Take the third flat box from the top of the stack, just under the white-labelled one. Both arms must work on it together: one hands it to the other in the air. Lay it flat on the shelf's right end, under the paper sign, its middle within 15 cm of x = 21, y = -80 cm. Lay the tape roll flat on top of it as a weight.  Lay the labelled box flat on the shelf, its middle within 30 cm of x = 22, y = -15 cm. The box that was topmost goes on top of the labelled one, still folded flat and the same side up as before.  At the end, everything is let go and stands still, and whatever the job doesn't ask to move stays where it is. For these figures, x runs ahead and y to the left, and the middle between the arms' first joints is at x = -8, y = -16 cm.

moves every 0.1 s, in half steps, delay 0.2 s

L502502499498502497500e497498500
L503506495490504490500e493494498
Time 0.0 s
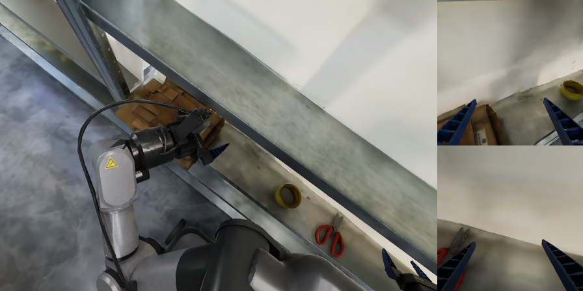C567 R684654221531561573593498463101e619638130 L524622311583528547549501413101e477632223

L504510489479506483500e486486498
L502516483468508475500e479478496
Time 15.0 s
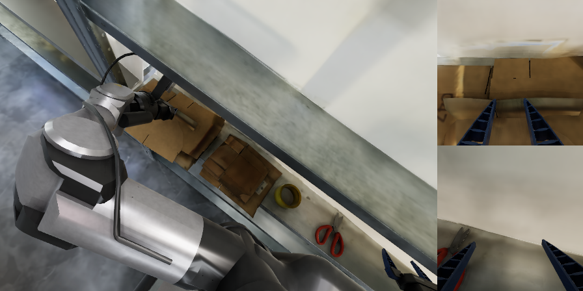C567 R684654221531561573593498463101e619638130 L482663347543568559586488451041e461570259

L438474394490450432500
L441484399487450429500
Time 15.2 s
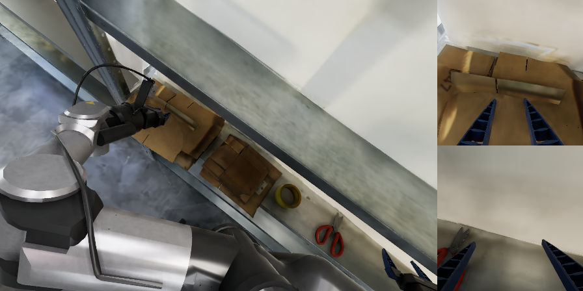C567 R684654221531561573593498463101e619638130 L476659337547559565588466466041e457573246

L445500411486452430500
L450510420484452431500
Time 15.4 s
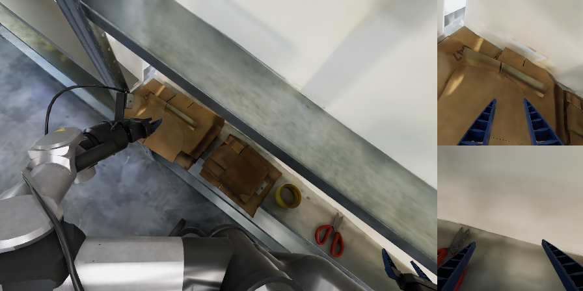C567 R684654221531561573593498463101e619638130 L471656327550549572580442484041e455576235

L462518428486452430500
L464524431486452430500
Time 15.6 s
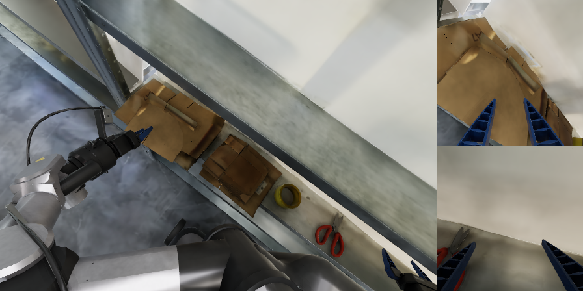C567 R684654221531561573593498463101e619638130 L465657318548540578564423501041e455581228

L473538443489464437494
L483548455495474448494
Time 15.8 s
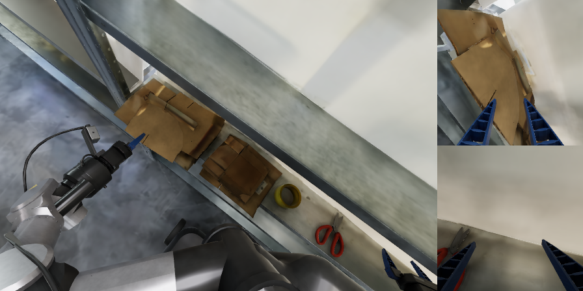C567 R684654221531561573593498463101e619638130 L462659311543533584540409515041e455586222

L493546475499486466491
L500538487500494480493
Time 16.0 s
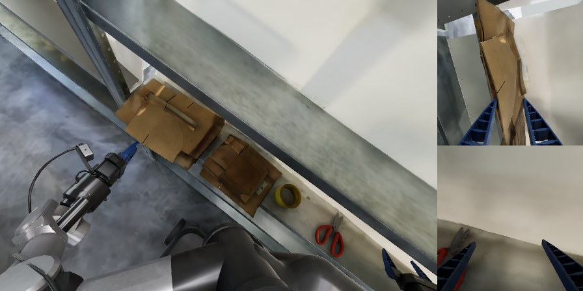C567 R684654221531561573593498463101e619638130 L459664306541526588519404520037e457593219

L503518498501498492500
L502506499
